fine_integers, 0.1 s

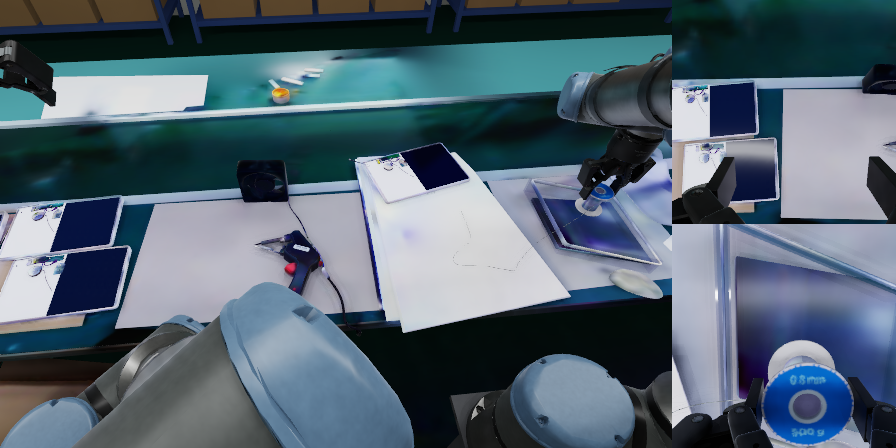R 441 -643 117, 0 0 -100, 0 -100 0, 58. L 378 368 445, 50 2 -86, 0 -100 -2, 87. Camera -120 -7 727, 65 -6 -75, -10 -100 0
44106,-64270,11660,31371,75,69,5768,37790,36804,44517,-30145,131,-8158,8698

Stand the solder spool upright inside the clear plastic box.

43011,-65717,11477,31391,80,26,3509,37790,36804,44521,-30144,132,-8158,8760
